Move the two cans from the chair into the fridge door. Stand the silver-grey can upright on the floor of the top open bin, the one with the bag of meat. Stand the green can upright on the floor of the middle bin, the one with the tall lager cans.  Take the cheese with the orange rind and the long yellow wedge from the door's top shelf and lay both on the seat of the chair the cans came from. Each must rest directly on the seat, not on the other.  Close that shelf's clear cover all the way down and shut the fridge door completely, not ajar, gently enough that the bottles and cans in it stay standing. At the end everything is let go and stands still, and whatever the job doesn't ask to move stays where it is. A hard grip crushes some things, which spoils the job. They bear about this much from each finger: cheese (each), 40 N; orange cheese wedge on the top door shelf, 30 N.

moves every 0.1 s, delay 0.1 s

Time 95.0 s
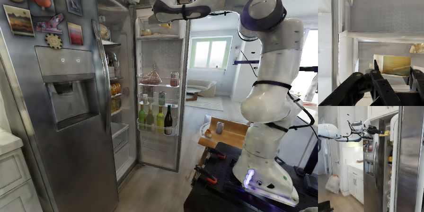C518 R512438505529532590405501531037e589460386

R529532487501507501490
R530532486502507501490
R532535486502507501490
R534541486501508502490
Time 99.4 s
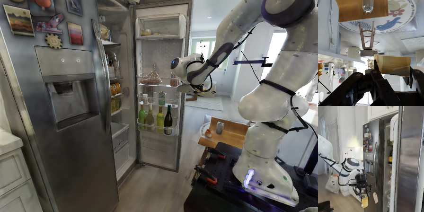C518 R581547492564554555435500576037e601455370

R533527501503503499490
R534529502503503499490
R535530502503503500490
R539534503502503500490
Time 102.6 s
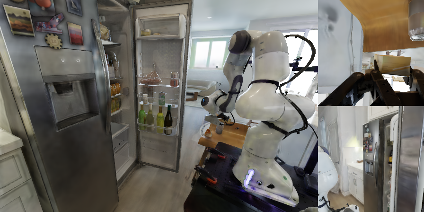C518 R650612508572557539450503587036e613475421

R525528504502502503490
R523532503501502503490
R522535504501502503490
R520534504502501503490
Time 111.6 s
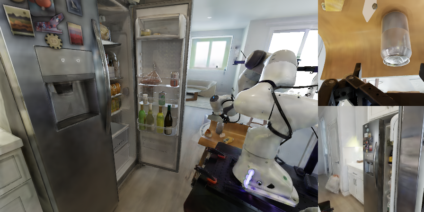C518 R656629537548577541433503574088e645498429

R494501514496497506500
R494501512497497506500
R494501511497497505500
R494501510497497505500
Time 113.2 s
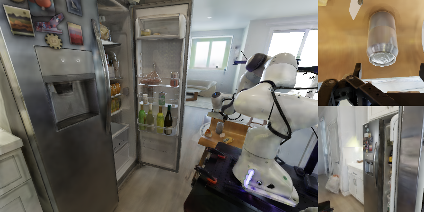C518 R654629543540582540429501571088e647502430

hold
R503508502
R507515504
R512524509
R514529513
R514529515
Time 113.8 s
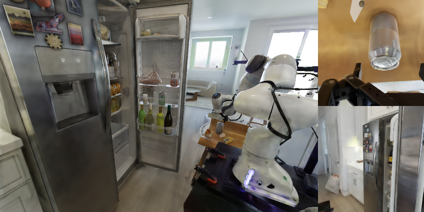C518 R656634544540583538430501571088e648506432

R512526516
R509521516
R507516516502499498500
R506512515502498497500
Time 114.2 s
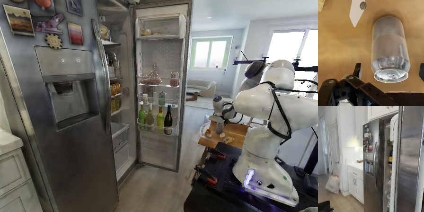C518 R660641546539584537430500572088e650513434

R505509513502498497500
R504507511502498497500
R504506510502498497500
R505506510502498497500
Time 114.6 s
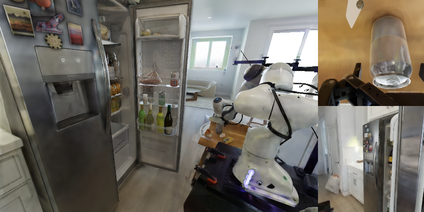C518 R661644548539584538430500572088e650516435

R505506509502498497500
R504504508502498497500
R502502507502499497500
R501500506501499497500
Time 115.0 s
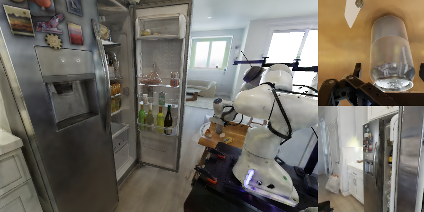C518 R662645549539584538430500572088e650518435

R501499506501498497500
R501499505501499497460
R501499503501499498460
R501500501501500499460
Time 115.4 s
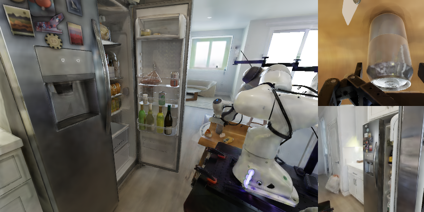C518 R662645550540583539429501570075e649519436

R501501499501501500460
R501501499501502500460
R500501499500501500460
R500501499500501500460
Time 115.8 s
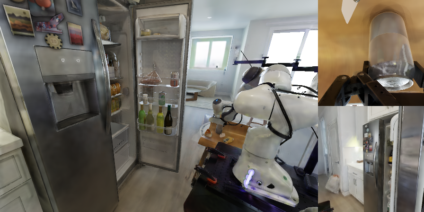C518 R662645551540582540429501570066e649519436

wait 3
R500491499
R500482499
R499462498
R498441497
R496420493
R494407487
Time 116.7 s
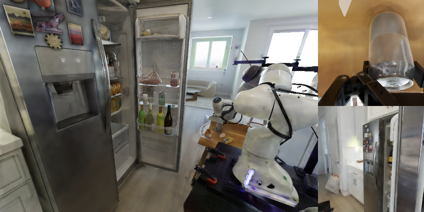C518 R661637553540582541429499571066e649514434

R496427482e492437475
R492431473496499498490e487435472
R486434467496498498490
R475434460497496498490
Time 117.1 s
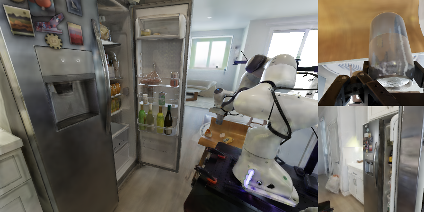C518 R659617553540581543429498570066e646500429

R467431455498494498490
R474447459497495499490
R468451452498494498490
R462453448498493498490
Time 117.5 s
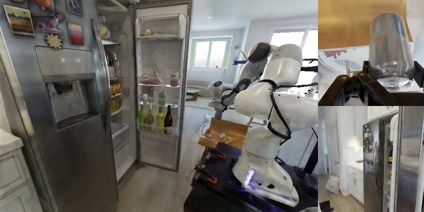C518 R651603547539580545425499566066e642486422

R453450443499492498490
R465458451499494498490
R465455449500495497490
R463453447501494497490
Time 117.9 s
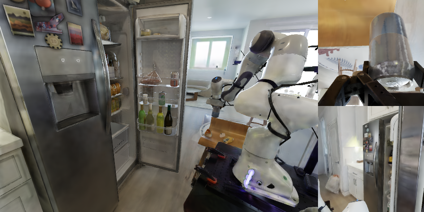C518 R638593537535580549420498559066e635475413

R457449443501493497490
R470458452500495497490
R470456450501495496490
R467455448501494495490
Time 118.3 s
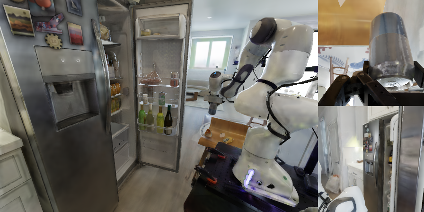C518 R625582528530579553415496553066e625465402

R460451444501492495490
R457447441501492493490
R458445439502492492490
R459445438503492491490e426487403
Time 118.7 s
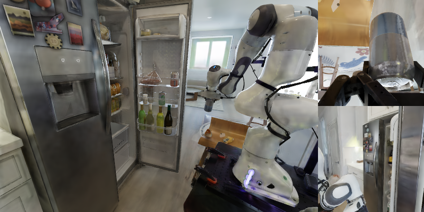C518 R609571517523579557411494545066e611458387

R460445439504492491490e441495398
R461445440505491492490
R460445445505491493490
R461447448504490493490
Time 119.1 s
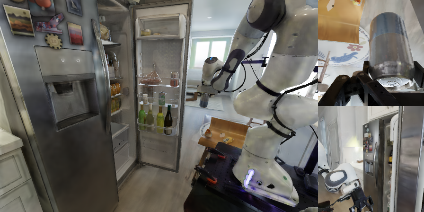C518 R592556503520576562406496535066e599456365

R462451454503490493490
R461454459503490493490
R460457467502490493490
R459459474502489492490
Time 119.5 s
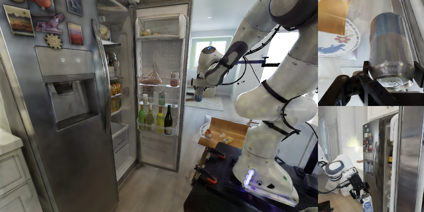C518 R575542494514572568403497523066e600458347

R458460482501488492490
R456459490501488492490
R453459500501487492490
R450460507500486491490
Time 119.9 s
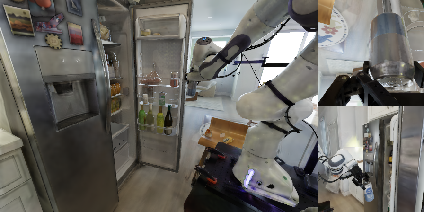C518 R559529490508569572401501510066e603459342

R454467512499487491490
R457474516498488492490
R460480518498489493490
R471488515497492494490
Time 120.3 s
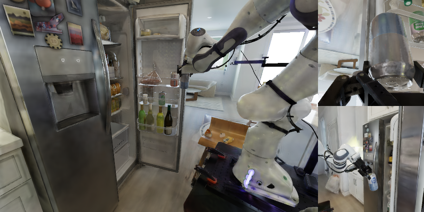C518 R545519493501566575400505497066e604458345

R471488516498492493490
R469486517498492493490
R465482518499490492490
R471485516499492493490
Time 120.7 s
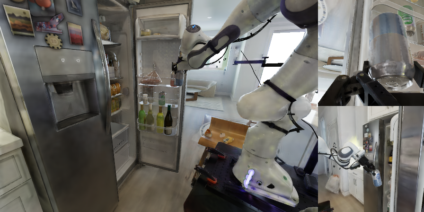C518 R535514498497566575401508489066e603457353

R470484517499492492490
R469484518499491492490
R464481520500490492490
R471484517500491492490
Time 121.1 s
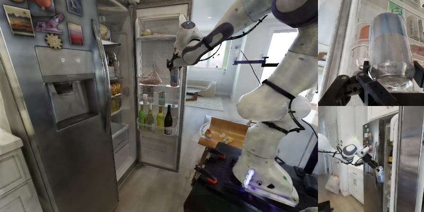C518 R526509502492565575403511480066e601456360

R470484519500491492490
R469483519500491492490
R467482519500491492490
R471484516500492493490
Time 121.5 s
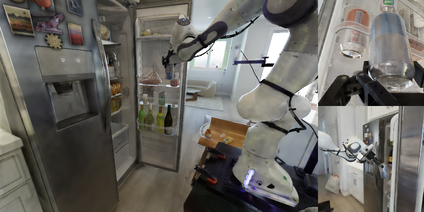C518 R517504507488565575405514473066e600455368

R475487515500493493490
R480489513500493493490
R483490511499494493490
R485491508499495494490
